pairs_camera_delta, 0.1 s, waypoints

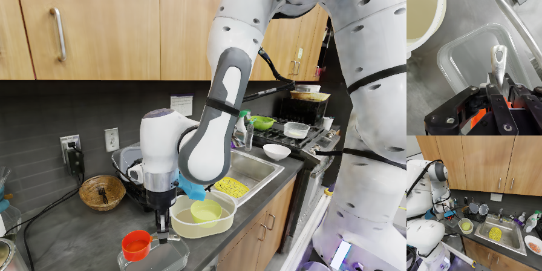R -110 276 536, -3 95 31, 21 31 -93, 15. Camera 547, 6 -95 -32

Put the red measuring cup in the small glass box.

position x=-5 y=+8 z=+1 rotation rx=+0.0 ry=-2.2 rz=+0.6 grip=-15
